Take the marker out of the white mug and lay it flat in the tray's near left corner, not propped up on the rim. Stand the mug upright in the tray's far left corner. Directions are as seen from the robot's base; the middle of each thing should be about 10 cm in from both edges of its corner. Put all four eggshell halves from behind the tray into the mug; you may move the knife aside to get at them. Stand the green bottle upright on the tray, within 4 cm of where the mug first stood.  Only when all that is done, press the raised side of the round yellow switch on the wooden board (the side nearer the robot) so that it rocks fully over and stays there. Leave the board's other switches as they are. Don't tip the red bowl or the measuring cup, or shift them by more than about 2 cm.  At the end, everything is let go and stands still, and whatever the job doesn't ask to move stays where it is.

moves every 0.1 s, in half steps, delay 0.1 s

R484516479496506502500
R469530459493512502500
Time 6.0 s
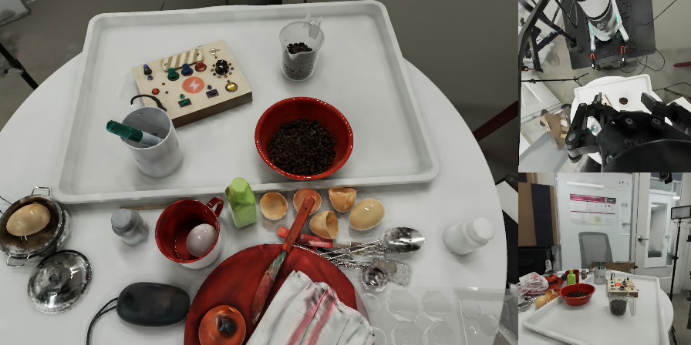C563 R527528411480595525596524486088e516435508

R467530461493512502500
R455538451492516504500
R450544441489518504500
R444548432485522506500
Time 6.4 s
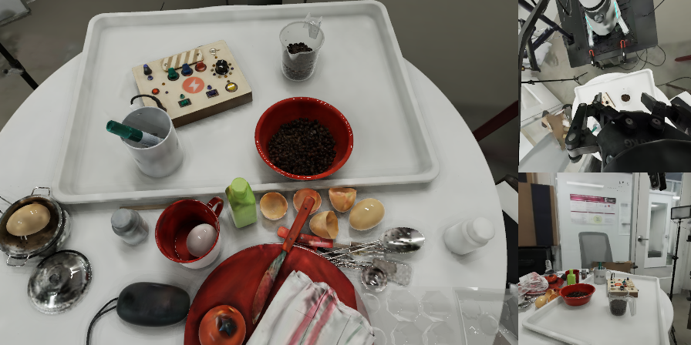C563 R522533405480596522595524479088e516435504

R454540445488518506500
R453542444488518506500
R451542440488520506500
R444546432487522507500
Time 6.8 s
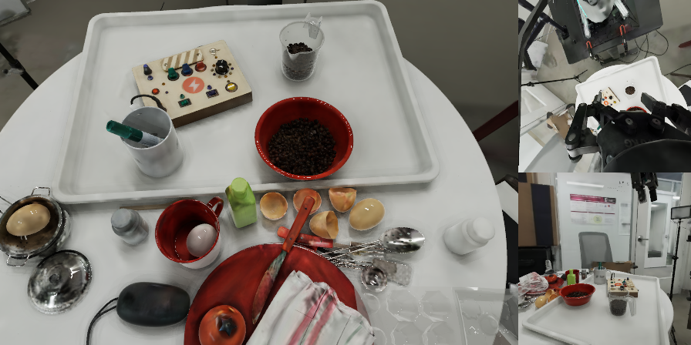C563 R516539397480596518592525470088e515435497

R453538444489518504500
R451540440489518504500
R450540434488520506500
R444542426485522506500
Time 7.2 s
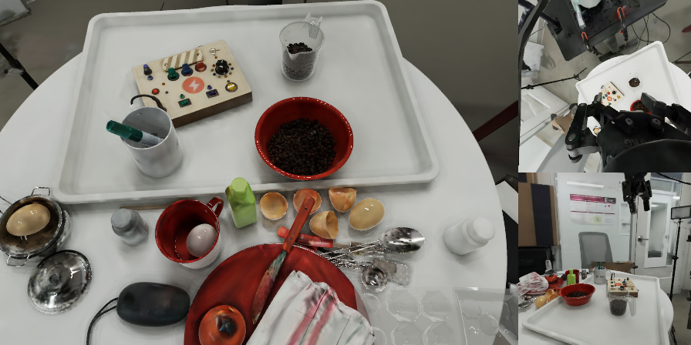C563 R509546390480597515588524460088e514435491

R453534437488518506500
R452536436489518504500
R450538431488520506500
R443544424485522506500
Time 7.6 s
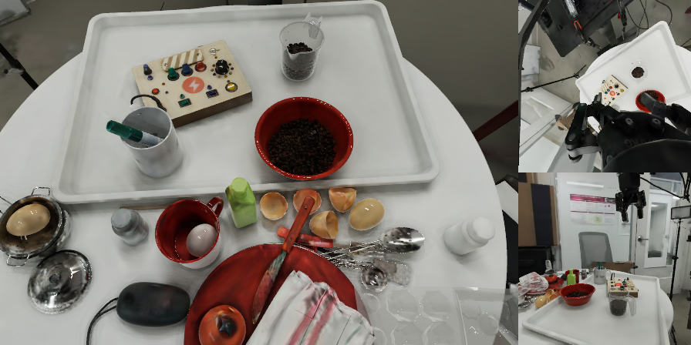C563 R503552382479597511584523451088e512436483

R452536436488518506500
R451540433489520504473
R450540429488520506473
R445544422485522506475
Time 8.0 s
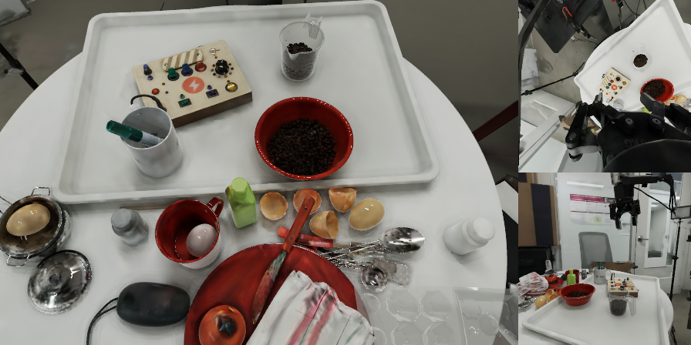C563 R496558374478597507579522442075e510438475

R453538434488518506485
R450540434489518504495
R448542430488520506500
R442544422485522506500
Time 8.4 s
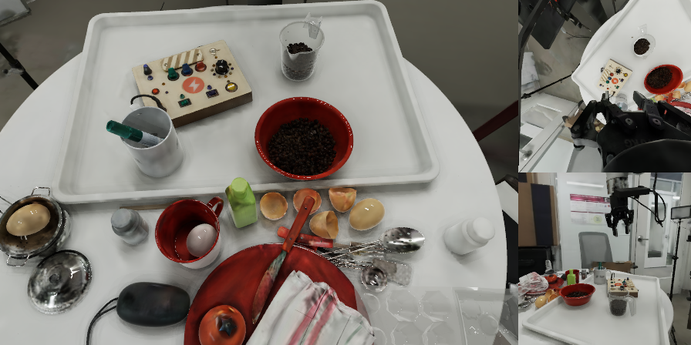C563 R490564366477597504573520434060e507440467

R450538434488518506500
R450540431488518506500
R448542427486520504500
R443546421485522506500
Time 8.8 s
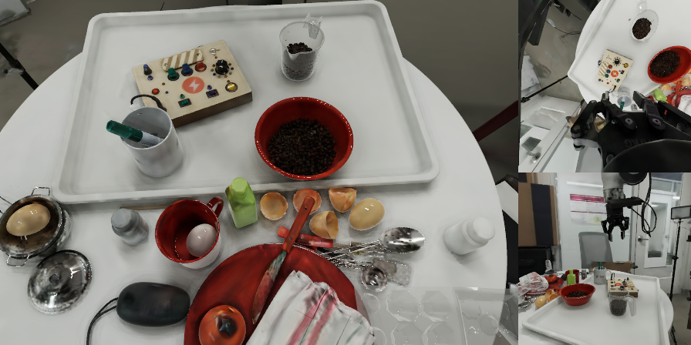C563 R483570358475597500566517427060e504444459

R450538434486518504500
R449542433486518504500
R447544429486520504500
R440546421485522506500
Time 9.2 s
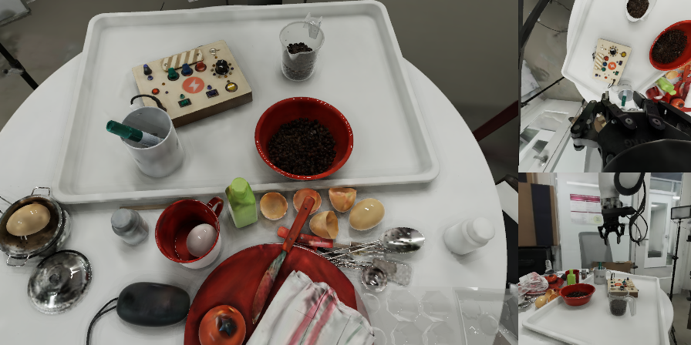C563 R477576350473596497558514420060e501449451

R451538433488518506500
R450540429488516506500
R449542426487518507500
R443546418484520507500
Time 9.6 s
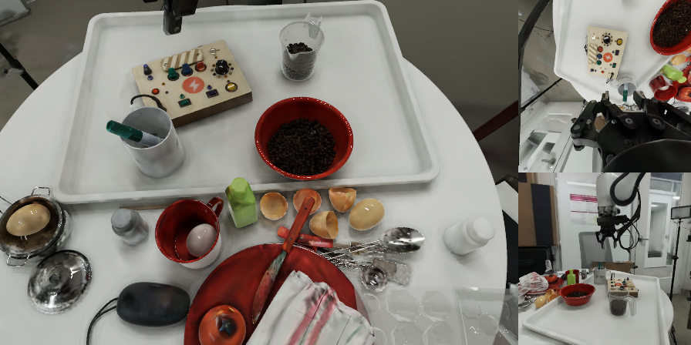C563 R470582342472596495551510414060e499455444

R453538431487516507500
R453540431488516506500
R454538432488516506500
R456534434488516506500
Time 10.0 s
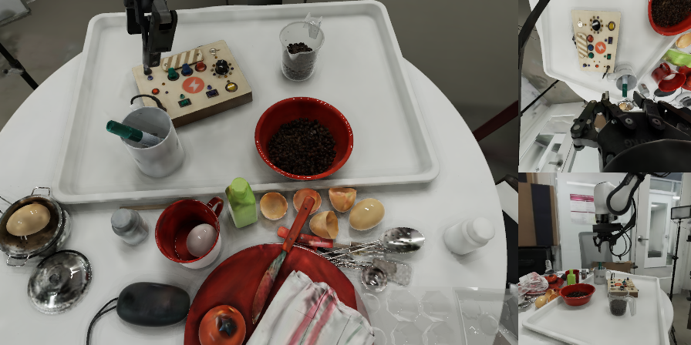C563 R464588335470595492543506410060e497462437

R459532436489514507500
R466526444489510507500
R470520451491508505500
R474516459492508507500
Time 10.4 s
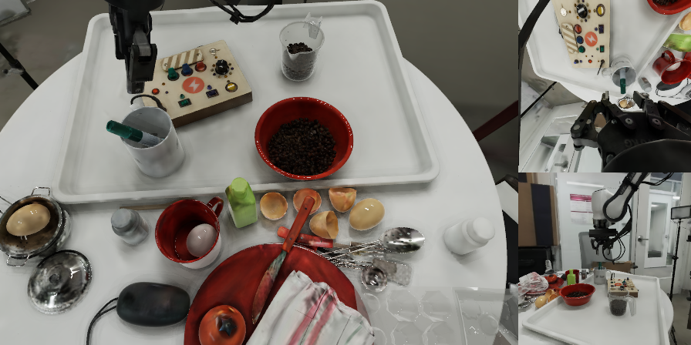C563 R459593329468594491537503407060e496468433

R478512464493506505500
R478508467493506505500
R479508468493506505500
R480508471493506505500
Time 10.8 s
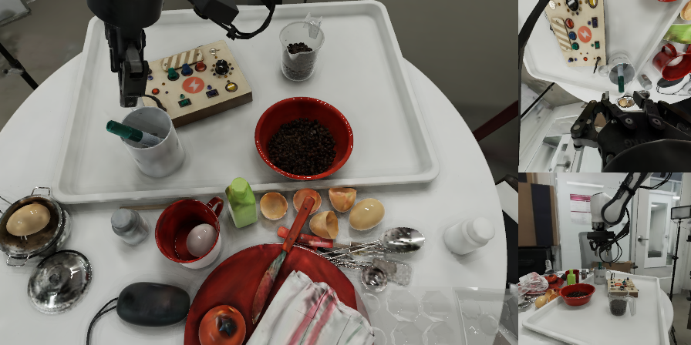C563 R457595326467594490535502406060e496471430

R480508471493504505500
R484506475495504503500
R488502480495502503500
R491500482
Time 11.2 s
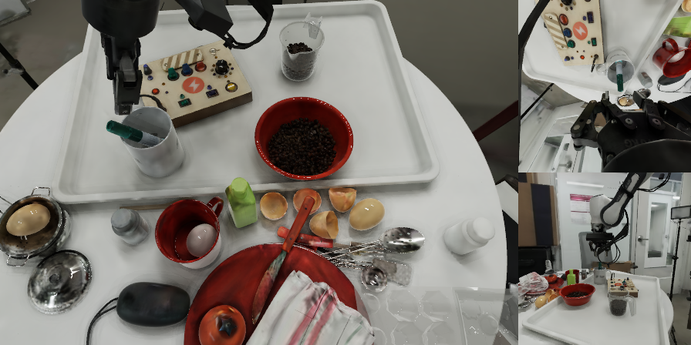C563 R456596324466593489533501406060e496473429

R491498485
R491496485
R491496485
R493498489
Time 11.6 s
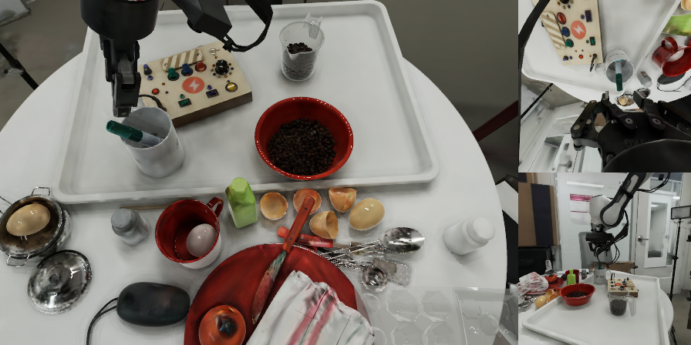C563 R455596323466593488533500406060e496474429

R496500492
R498502496
hold
hold
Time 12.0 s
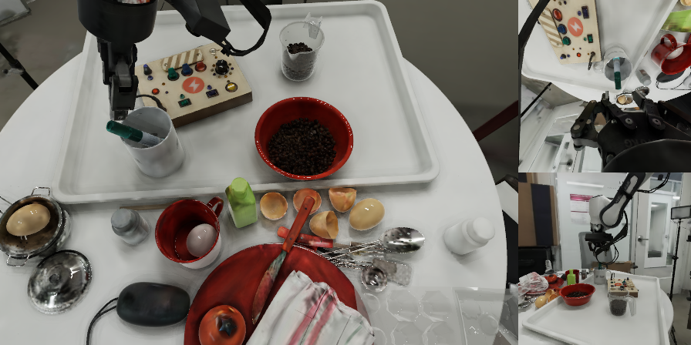C563 R455596322465593488533500406060e496474428

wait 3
R496514499
R490530497
R487544494500498500500
R485556490
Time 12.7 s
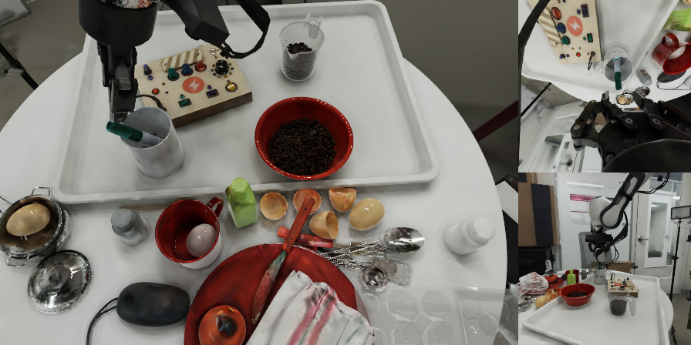C563 R454599322465593488533500406060e496476427

R483560489500496500500
R483558486
R481554485
R481550485500496500500
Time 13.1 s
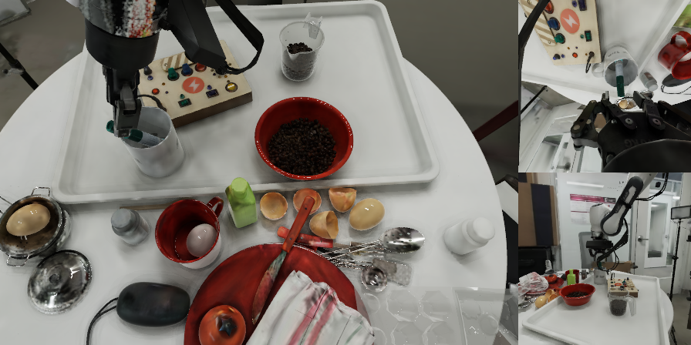C563 R452607321464593488534501406060e495482425

R484534487
R488518490
R492506494500496497460
R494500495500498497460
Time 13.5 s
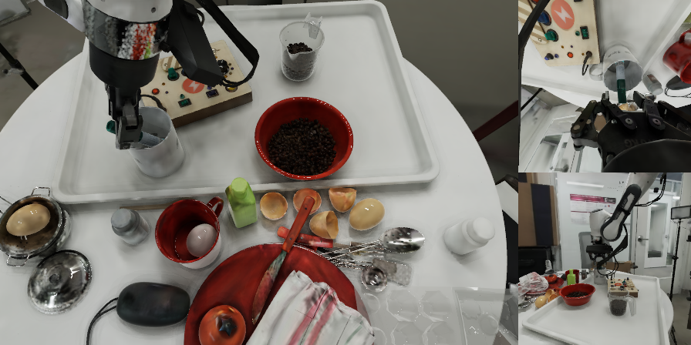C563 R451612320464592487534501406058e494486423

R495498496500498497460
R497500497501498498460
R498502499501496498462
R502502501501498498472
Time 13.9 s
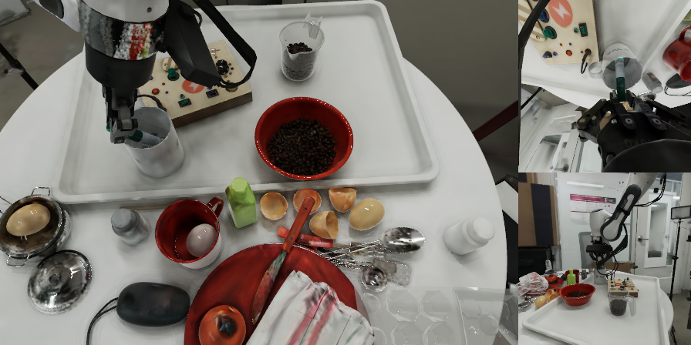C563 R450611320464592487535500406019e494486423

R504502501501498498482
R504502501501500498482
R503502503501500498482
R503502503
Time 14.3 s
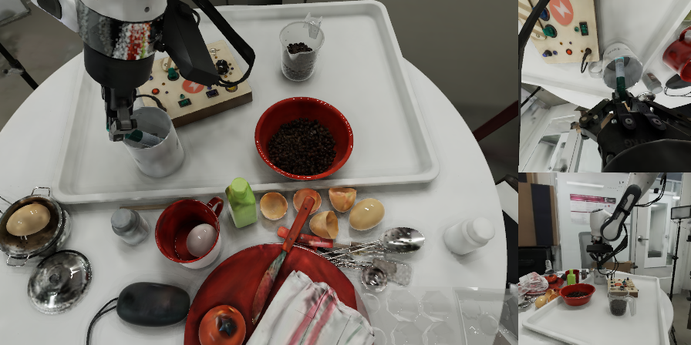C563 R450611320464592487536500407019e493486423

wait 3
R500472500
R497444500
R494398501
R492358504
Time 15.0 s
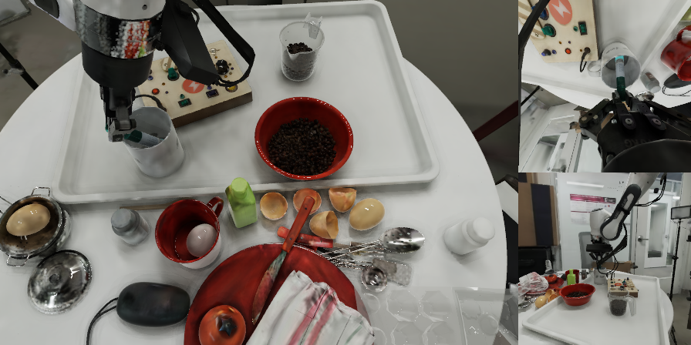C563 R450608318465592486536500407018e493484424

R494332511504500498490
R499324520
R530374542512488494490
R559428563519478492490
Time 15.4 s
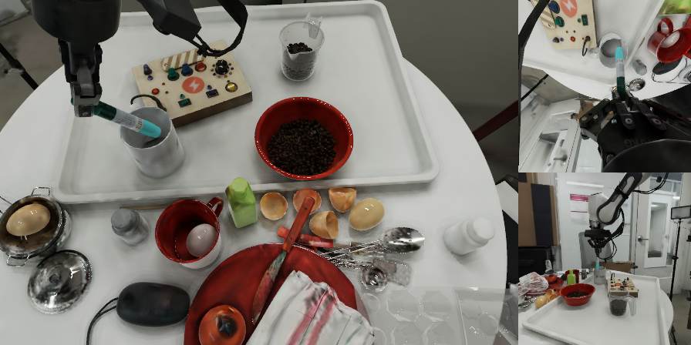C563 R448585316465592486538500407018e494475429

R569474571522476492490
R578502576525474492490
R578512576525470492490
R567508570522474492490
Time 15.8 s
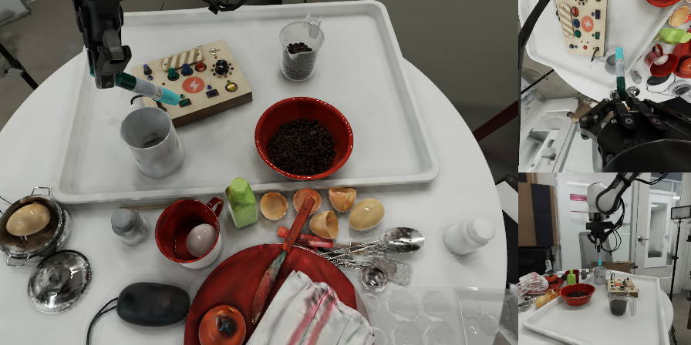C563 R460584322470595491551508414018e495468433

R568504572525472492490
R569502574525470492490
R559498568522474492490
R563498569523472493490
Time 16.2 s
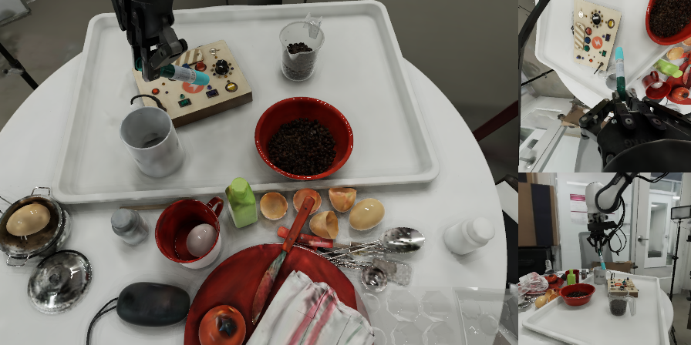C563 R470587328475597497564514425018e496466434

R566500571525470492490
R554498564521474494490
R558500565523472493490
R560502569526470493490
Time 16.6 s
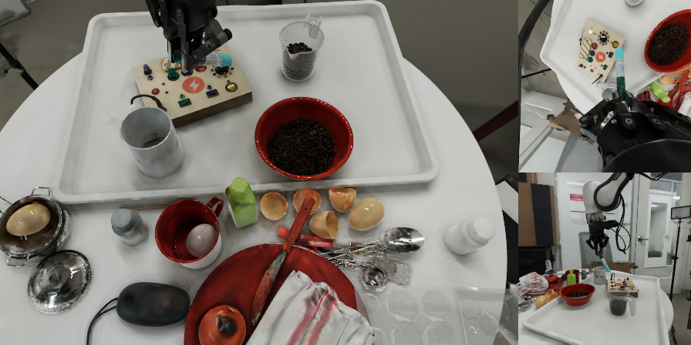C563 R480590334478598503576519437018e497465435

R549498560521476494490
R555500562521474494490
R560502566523470493490
R548498559522474495490
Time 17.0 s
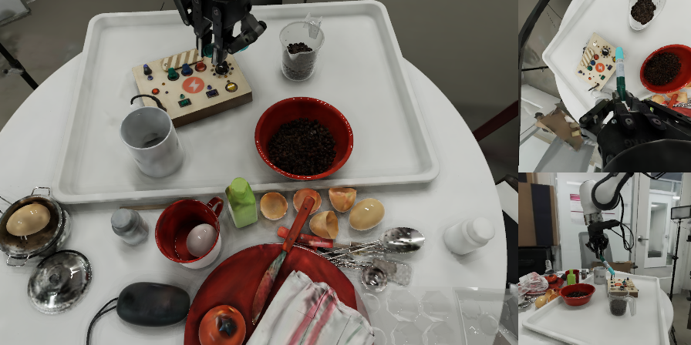C563 R490593340481598510585522452019e499465435

R554498561523472493490
R558502562525470494490
R546500555521476496490
R554504557522474495490
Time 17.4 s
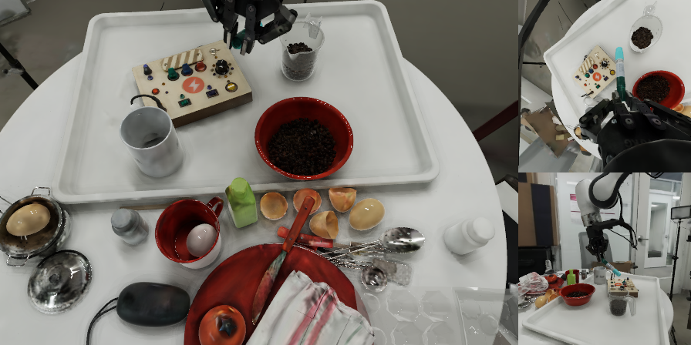C563 R499594347482597518592523468019e500465434

R560510559525470494490
R548508552521474496490
R553512553522472495490
R559514555525470494490
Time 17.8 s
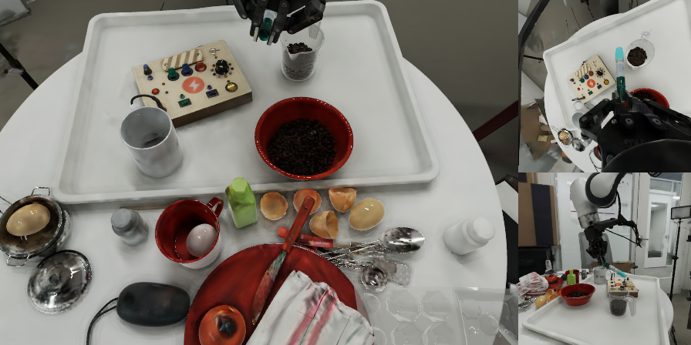C563 R508596352482595525596522485018e502465434

R546512548521476496490
R554514548522474495490
R558514552524470496490
R549510545521474496490
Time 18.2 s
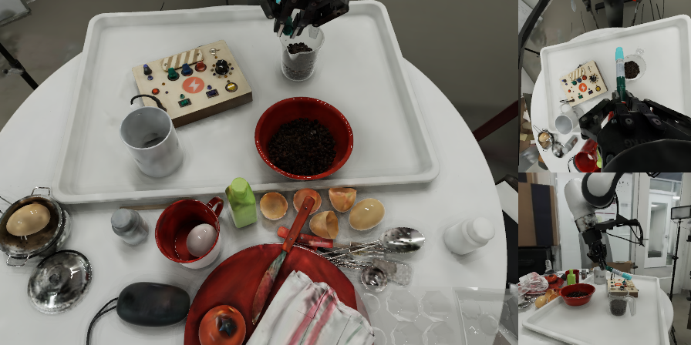C563 R517598359482593532598518502018e504467432

R555512547522474498490
R559514548524470496490
R550512540521474496490
R554514541522474498490
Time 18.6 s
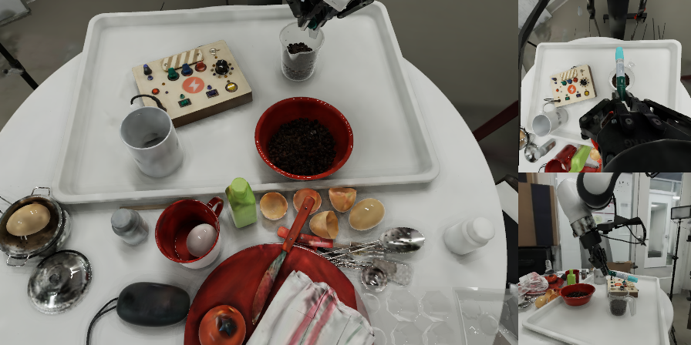C563 R527601365480590538597513519018e507469431

R557516544522472498490
R551514539521474499490
R555522540521474499490
R557526541521474499490
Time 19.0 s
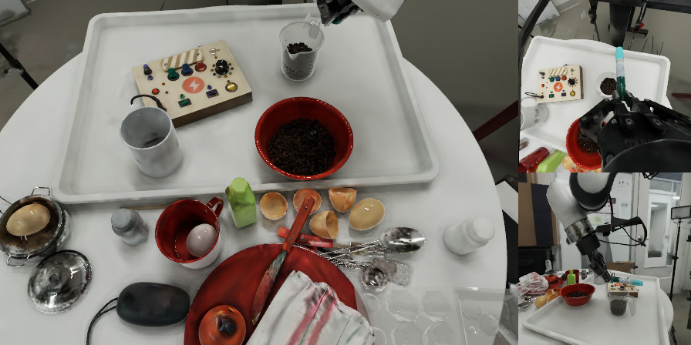C563 R536603371477587544594507534018e511472428

R559532542520472498490
R555546540517476501490
R551556539514480501490
R546564535513482503490
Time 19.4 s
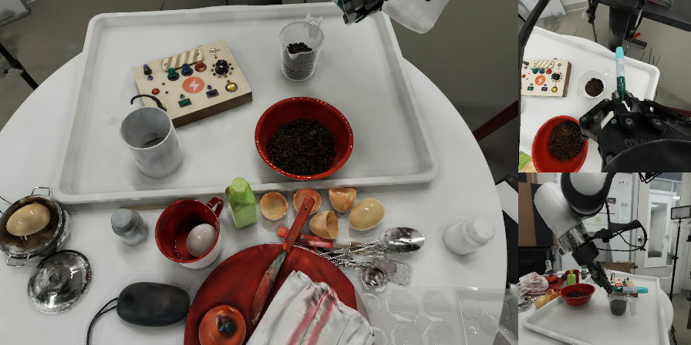C563 R547609378475584548589500546018e515477425

R528548523509486505490
R520556516505492507490
R516564513502496507490
R514572511499498507490
